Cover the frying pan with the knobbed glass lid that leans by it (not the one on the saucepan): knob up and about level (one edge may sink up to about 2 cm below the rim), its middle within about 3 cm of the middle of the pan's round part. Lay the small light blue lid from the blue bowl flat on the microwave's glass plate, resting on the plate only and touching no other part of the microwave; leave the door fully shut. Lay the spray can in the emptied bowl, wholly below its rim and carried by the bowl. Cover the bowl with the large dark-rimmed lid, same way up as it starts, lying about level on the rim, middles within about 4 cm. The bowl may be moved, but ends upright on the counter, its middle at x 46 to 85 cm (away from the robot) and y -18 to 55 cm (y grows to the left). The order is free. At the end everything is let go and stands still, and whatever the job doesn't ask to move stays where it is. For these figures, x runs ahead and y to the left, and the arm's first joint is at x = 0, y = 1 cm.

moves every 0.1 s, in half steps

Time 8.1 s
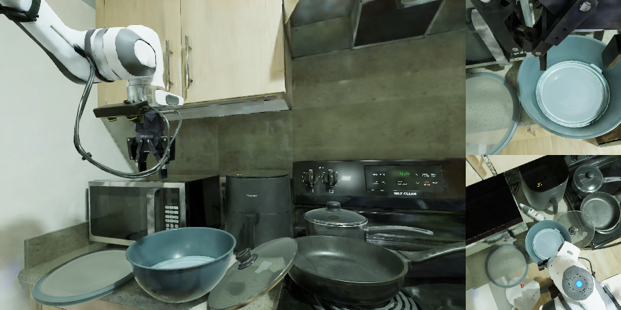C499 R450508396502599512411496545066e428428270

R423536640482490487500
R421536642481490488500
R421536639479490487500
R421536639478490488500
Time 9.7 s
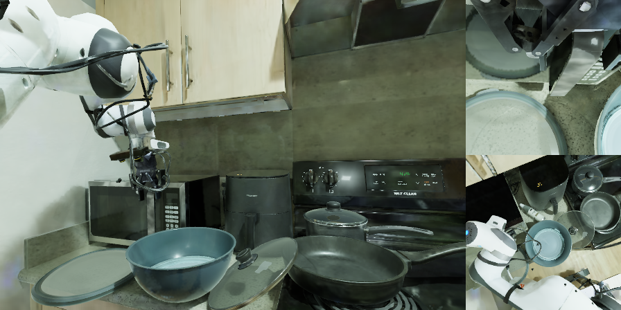C499 R428531452511599496406511533066e437453336

R510490504497500495460
R510492504497500495460
R507496504498500496460
R504498501500500497460
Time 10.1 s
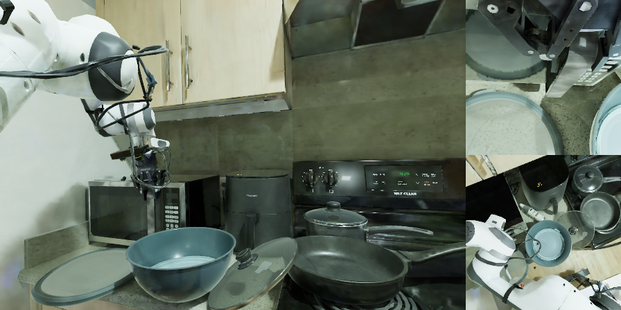C499 R429530452513599495407514533042e437454337

R501500501500500500460
R495502503501498501464
R495502503501498501464
R495502503501498501464
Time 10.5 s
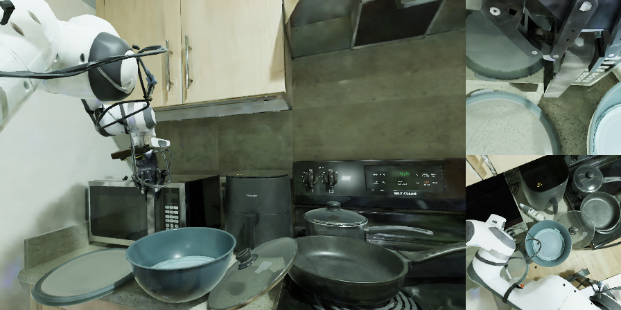C499 R430530452514599494407515533035e437454337

R495502503
R495502503
R485502487501506501490
R476502470501512501490
R451502435501526501490
R426502399501538501490
R404502376501546501490
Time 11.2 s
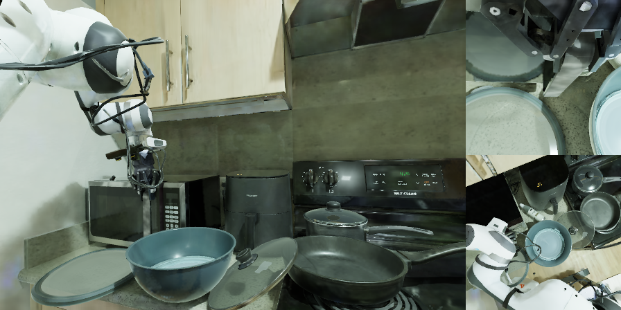C499 R426530446513599492411515543036e436450333

R386502366503550500490
R374502368504550501490
R364502373507550501490
R358500383509550502490
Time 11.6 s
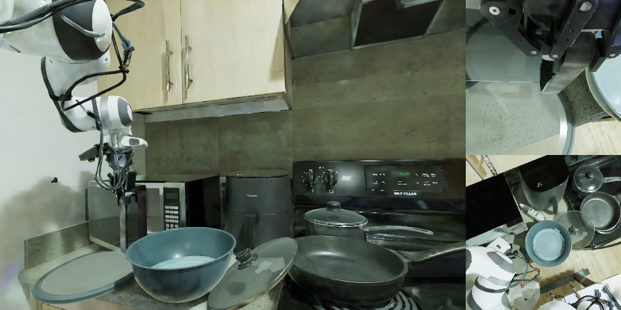C499 R415530431513598487422518560037e432443324

R352500392510550504490
R348500406509550505490
R348500418510550507490
R346498432510550507490
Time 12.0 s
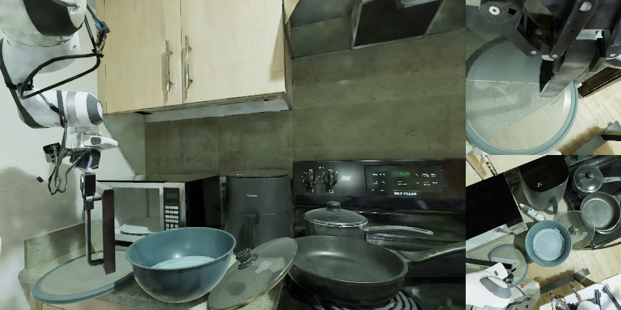C499 R396530416512598485440519578037e428438316

R348498442510548507490
R347498455510548507490
R348498463509548505490
R350498476507548507490
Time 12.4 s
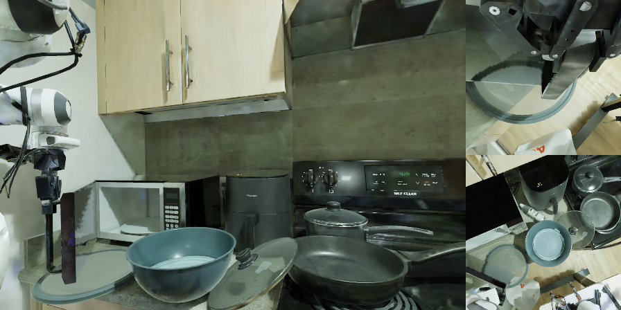C499 R372530407509599486462517591037e422437314

R352498483505550507490
R359498492500548508490
R364498499500548508490
R390498503498540509490
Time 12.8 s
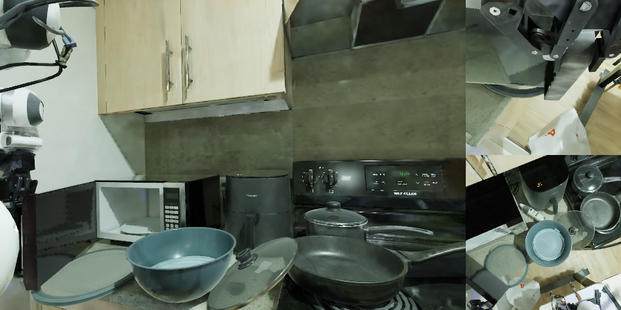C499 R352530404506599488483513598036e417440316

R413498508498532509490
R448498507496520507490
R472498507496512507490
R486498506495508506490
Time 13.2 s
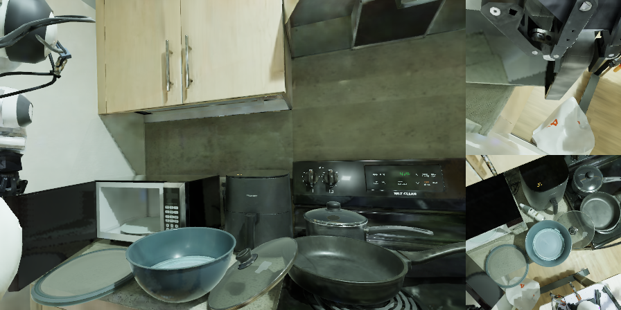C499 R343530404504599488492512599035e414442319

R493498505495504506490
R496498504495504506525
R497498506495504506525
R499498504495504506525
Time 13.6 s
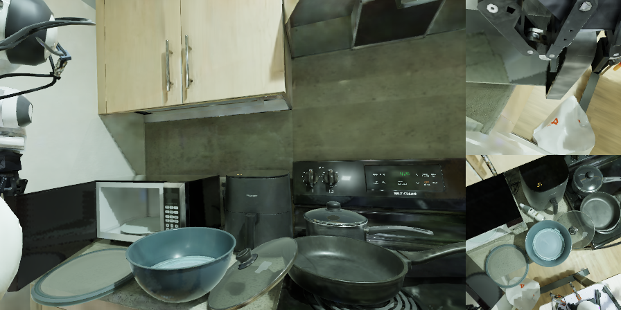C499 R343530405503599488493512599043e414443320

R501500501495502506517
R503500494496502504507
R502498491
R501496490
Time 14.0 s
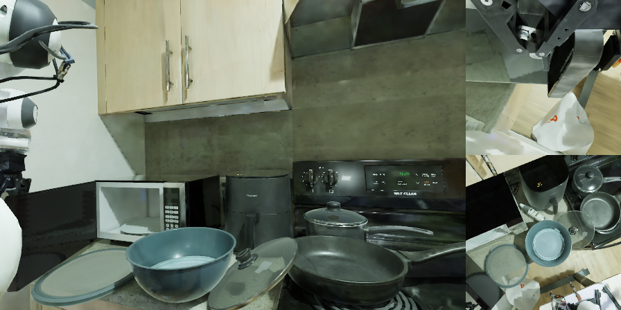C499 R343531406501599486494514599060e414444321

R501496490
R501496490
R504496493
R505498494
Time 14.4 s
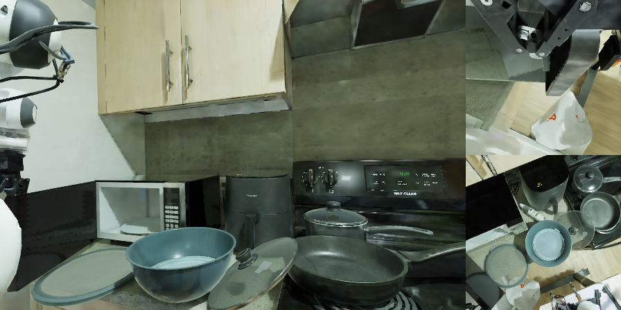C499 R342530406501599486494514599060e414444321

R507498495
R505498497
R505500497
R504502496
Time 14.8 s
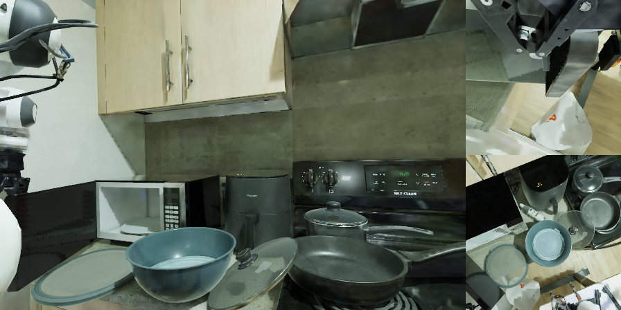C499 R342530405501599486494514599060e414443320

R503502497
hold
hold
hold
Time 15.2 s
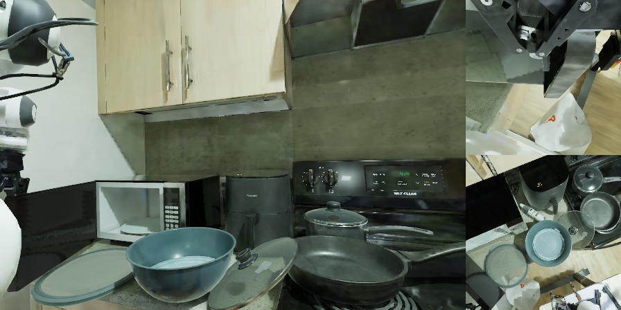C499 R343530405501599486494514599060e415443320

hold
R499500504
R497500503
R497500503
R497500503
R497500503
R497500503
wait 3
R499482501
R500462500
R500424500
R501390499
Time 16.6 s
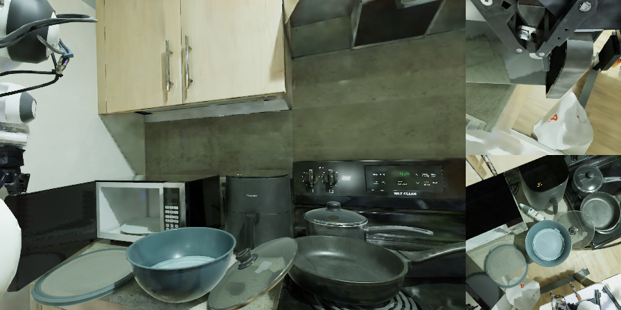C499 R343525406500599488494512599060e415442319

R537386495497502497506
R569396492498504496506
R613436491500506492500
R644468489500508492500
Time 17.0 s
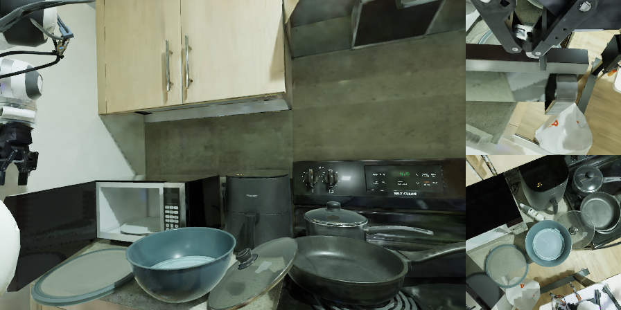C499 R349511406501599489495511599066e417439315

R663498483499508489500
R670512475499508489500
R667522472501508490500
R661528473504506493500
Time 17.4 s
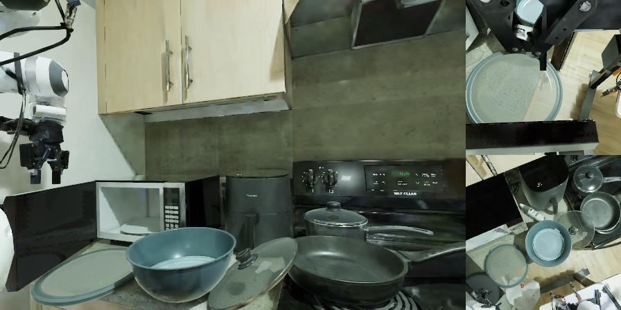C499 R377511406506599489501511599066e424433305

R659534473505506494500
R656538473505506494500
R656540473505504494500
R654542475505504494500
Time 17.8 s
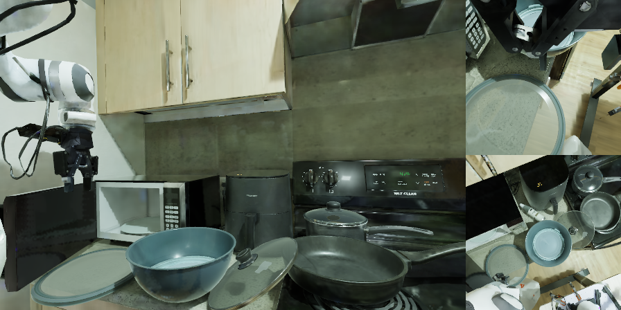C499 R397516404508599490504510599066e428430297

R655542477504504493500
R655540480505502491500
R656540484505502491500
R658538486505502488500
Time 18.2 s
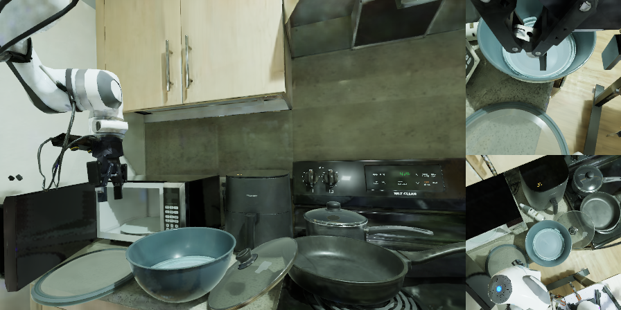C499 R423523401508599491508508599066e432429291

R658538486505502488500
R657538487505500488500
R655538489505500488500
R657536490505500488500
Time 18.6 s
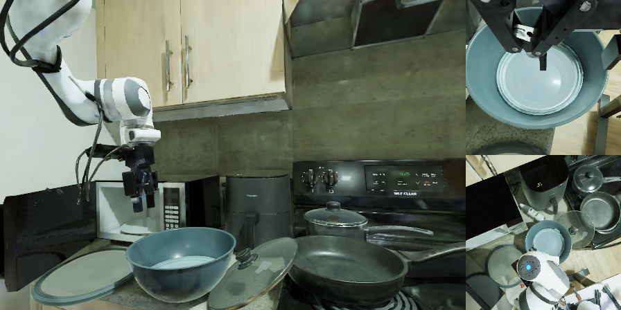C499 R447530400510599493511506599066e435428289

R657536490504500487500
R657536490502500489500
R655538491502500489500
R656540497502502489500
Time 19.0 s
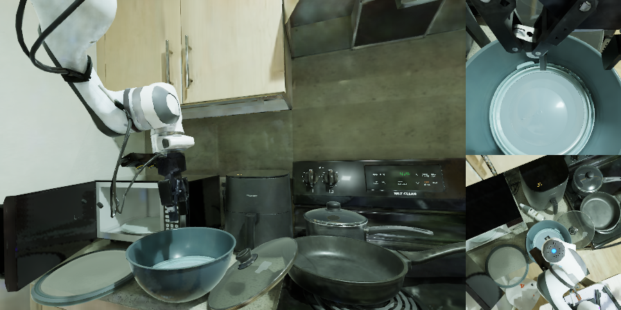C499 R470535397513599496514503599066e438428289

R657544498501502487500
R657546501499500489500
R656546503499500489500
R653544506499500489500
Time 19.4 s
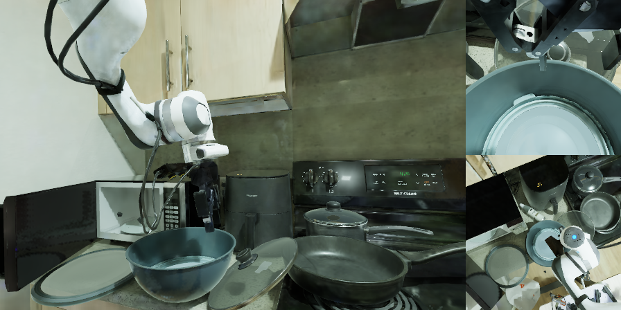C499 R492541395516599497517500599066e442429293

R625534510498500490500
R600524514498498490500
R561514519497496492500
R535506521495496493500
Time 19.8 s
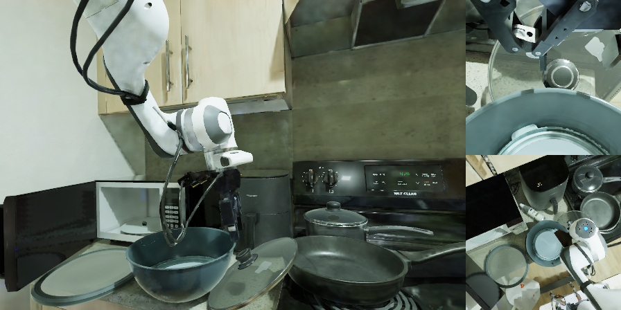C499 R505545394517599498518499598066e445431297

R521500519495496493500
R517498518495496493500
R516498515495496493500
R515500513495496493500
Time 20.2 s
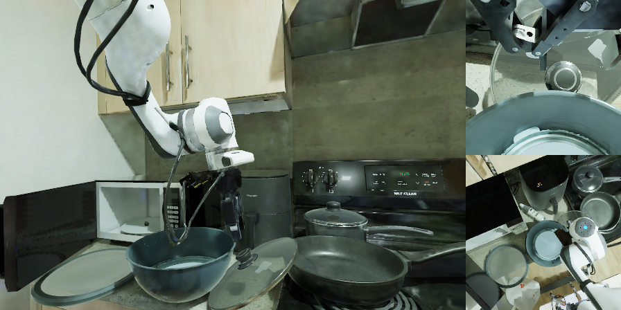C499 R506545395518598498517499598066e446431298

R512500513494496495500
R508502509496498496500
R502502504
hold
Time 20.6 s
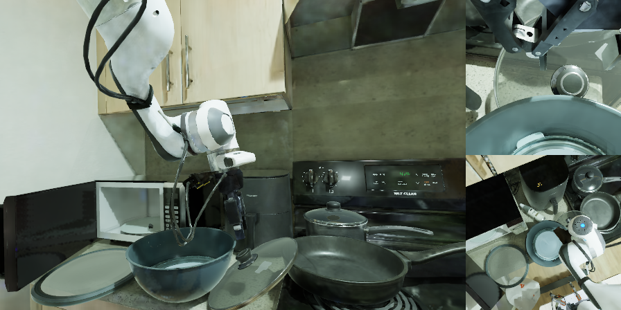C499 R508546397520598497515500599066e446432301

R494498497
R496496496
R496496496
R497498497
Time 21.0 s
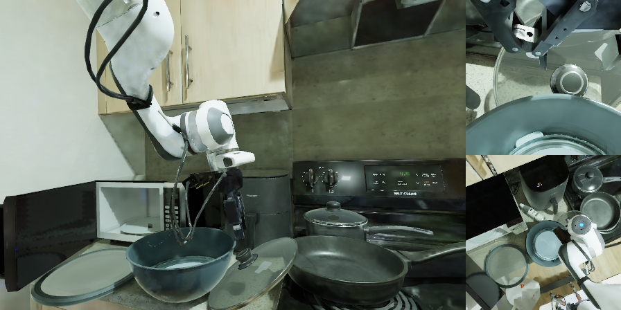C499 R508545397520598496516501599066e446432301

R498498496
R498498496
R498498496
R498498496
R497498497
R498498496
R498498496
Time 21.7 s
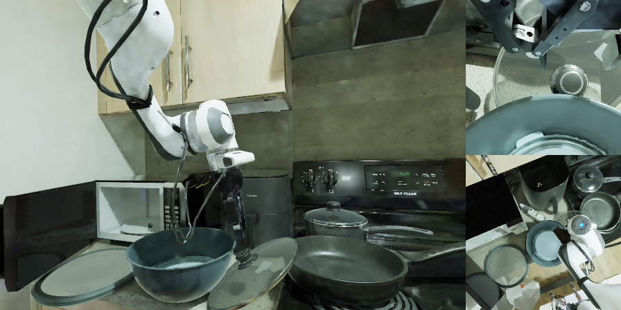C499 R508545397520598496516500599066e446432301

R498498496
R497500497
R497502497
R497502497
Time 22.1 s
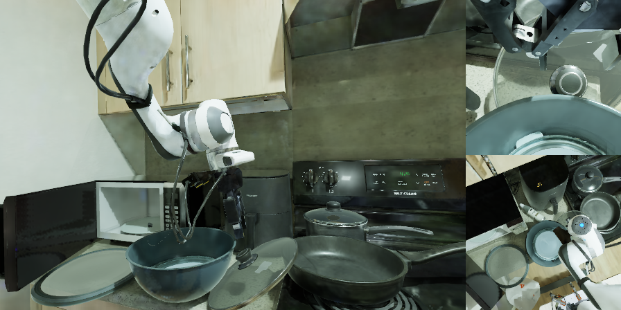C499 R507545396520598496516500599066e446432300

hold
hold
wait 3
R503524500
R506546500501502501500
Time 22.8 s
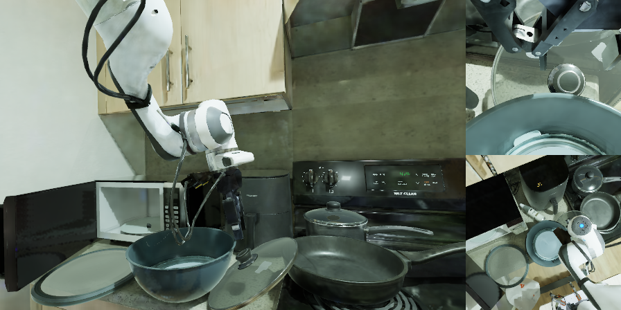C499 R507546395520598496516501599066e446432301

R510570501
R516588503
R519582506
R522570506
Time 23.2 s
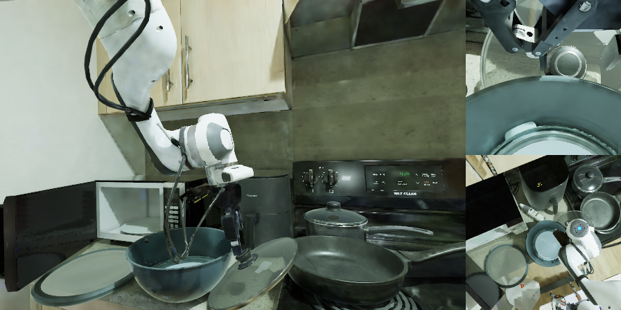C499 R506554394519598496517501599066e447433303

R522544509
R522526509
R520512510
R519508509
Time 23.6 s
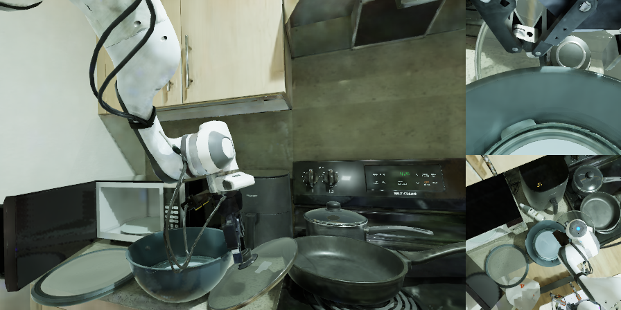C499 R506559394519598495517502599066e448434306

R519508509503502500460
R519508509503502500460
R517508508503502500460
R513508506500502500460
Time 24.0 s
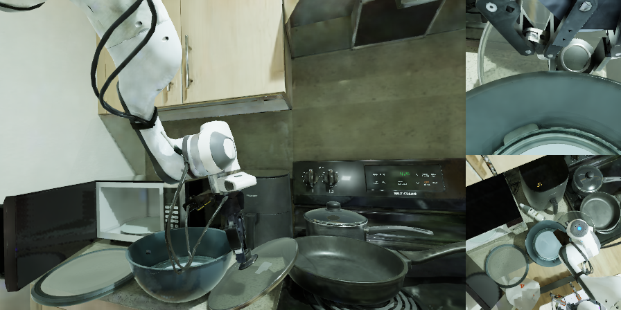C499 R508559395519598497517500599046e449434306

R509508505500500500460
R507508504500500500460
R506508505499500501460
R503508503
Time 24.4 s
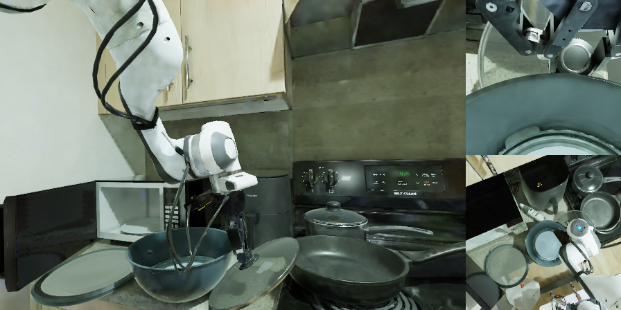C499 R509559395519598497518500598046e449435307

R501508501
R500508500
R499508499
R497508497
